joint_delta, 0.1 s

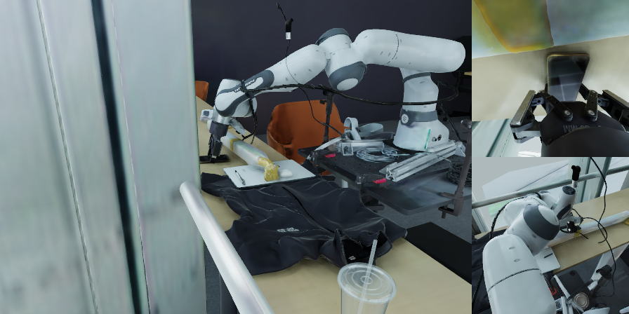R joints 2 80 -48 -67 76 135 -54, 695 -369 5, 26 -4 -96, 15 99 0, 77. Camera 1060 985 534, -31 -88 -35, -94 33 0

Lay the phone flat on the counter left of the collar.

R536447482437492485493459
